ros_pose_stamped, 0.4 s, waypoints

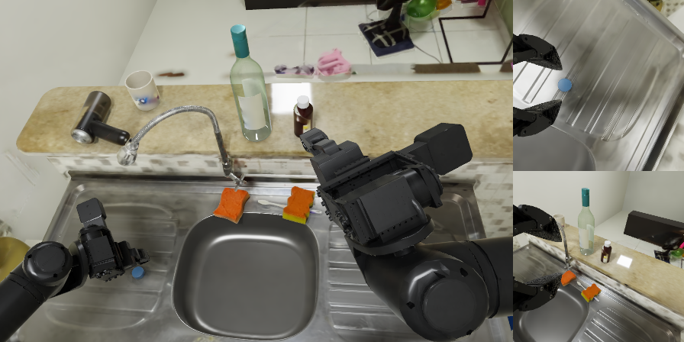R 489 10 566, 71 26 -65, -53 -40 -74, 55. L 453 467 172, 29 18 -94, 50 -87 0, 52. Camera 97 10 1067, 59 15 -80, 10 -99 -11
right_pose: {position: {x: 0.4888, y: 0.0097, z: 0.5658}, orientation: {x: -0.793, y: 0.445, z: -0.270, w: 0.317}}
right_gripper: {position: 0.0546}
left_pose: {position: {x: 0.4530, y: 0.4668, z: 0.1724}, orientation: {x: -0.951, y: -0.255, z: -0.167, w: 0.047}}
left_gripper: {position: 0.0520}

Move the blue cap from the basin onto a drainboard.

finished: true
